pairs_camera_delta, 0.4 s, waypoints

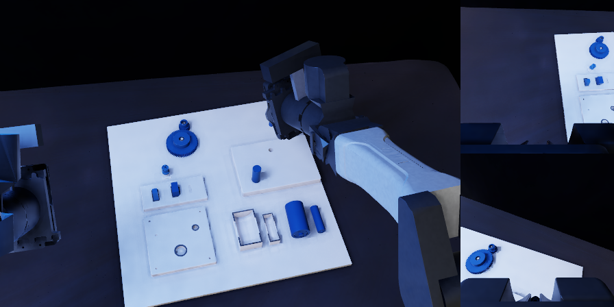R 75 -66 909, -46 -34 82, 85 -45 29, 9. L -258 106 698, -11 -6 99, 99 -13 10, 23. Camera 823, 0 -58 -82

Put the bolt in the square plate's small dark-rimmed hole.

R: position x=-103 y=+106 z=-71 rotation rx=-4.3 ry=-2.1 rz=-5.6 grip=-9 | L: position x=+0 y=+0 z=+0 rotation rx=+0.0 ry=-0.1 rz=+0.0 grip=+1
